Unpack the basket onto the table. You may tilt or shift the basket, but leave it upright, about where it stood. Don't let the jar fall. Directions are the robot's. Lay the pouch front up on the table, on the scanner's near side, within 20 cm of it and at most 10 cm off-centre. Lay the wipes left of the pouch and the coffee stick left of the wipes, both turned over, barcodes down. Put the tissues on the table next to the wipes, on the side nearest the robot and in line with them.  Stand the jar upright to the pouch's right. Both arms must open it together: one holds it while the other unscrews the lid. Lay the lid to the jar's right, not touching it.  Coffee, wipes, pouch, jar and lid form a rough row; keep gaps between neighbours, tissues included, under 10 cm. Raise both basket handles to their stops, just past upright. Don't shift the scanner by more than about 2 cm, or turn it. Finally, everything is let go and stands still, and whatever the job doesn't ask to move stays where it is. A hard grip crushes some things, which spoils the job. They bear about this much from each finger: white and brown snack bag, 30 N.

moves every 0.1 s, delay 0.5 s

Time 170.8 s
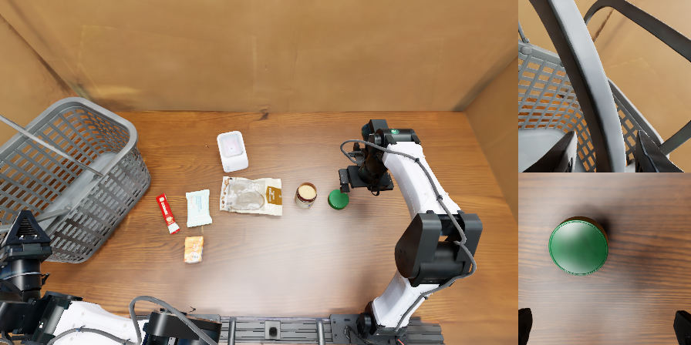C562 R574685331500600499600500501092 L381626293465495594577441525034

L511481516475501528491
L512480518473503531492
L510482519472503532494
L509483520472504532494
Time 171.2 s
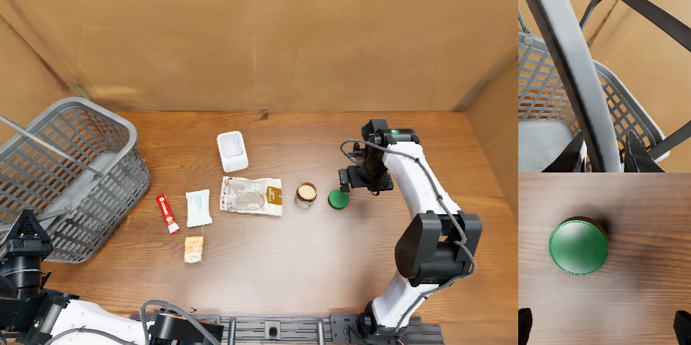C562 R574685331500600499600500501092 L382626295466502594575441529021

L509486520474505530495
L508488520476506528495
L507490518479507526506
L506491516481506523500
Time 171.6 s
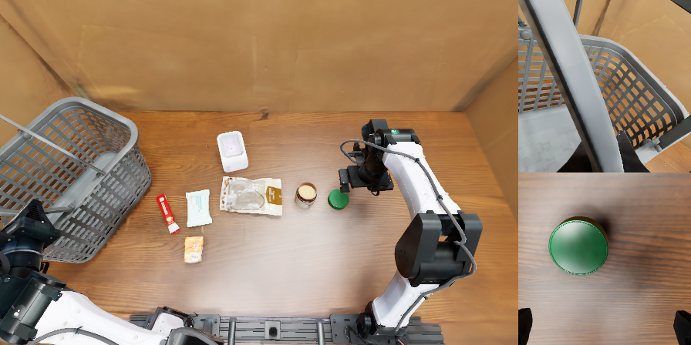C562 R574685331500600499600500501092 L386624300465524590582462542012

L505491512485506519500
L504491509489505516500
L502490506494504512500
L501490503498503509500
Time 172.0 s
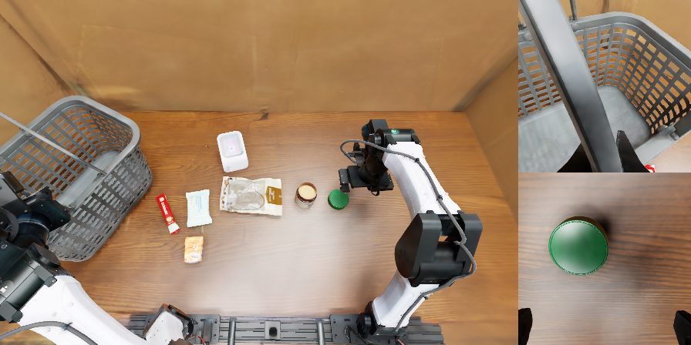C562 R574685331500600499600500501092 L389624306460542582588493546012

L500489502500503506500
L501489501501503506500
L501489501501503506500
L501490501501503506500
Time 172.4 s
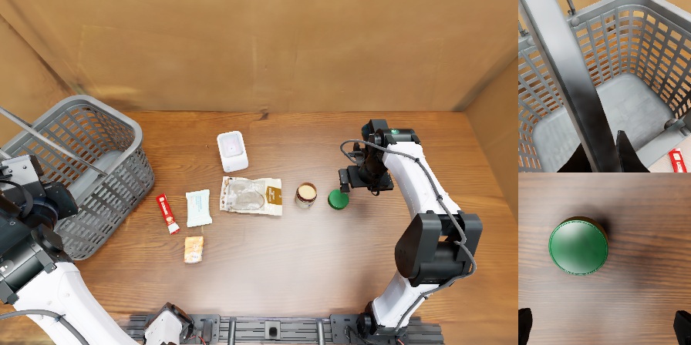C562 R574685331500600499600500501092 L391624309457549576590512543012

L501490501501503505500
L501490501501503505500
L501490501501502505500
L501491501501502504500
L500491500501501504500
L500492500501500503500
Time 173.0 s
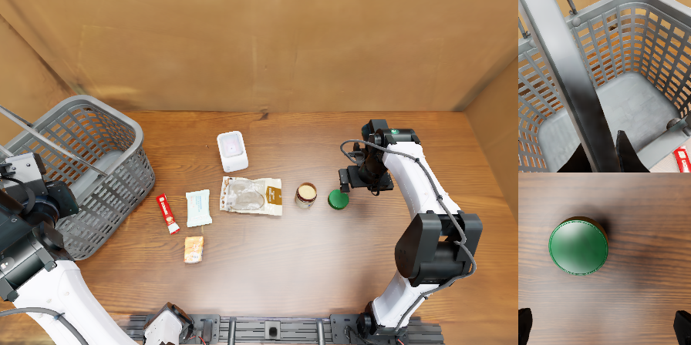C562 R574685331500600499600500501092 L391624310456550575590516542012

L499493499
L499494499
L499494499
L499495499
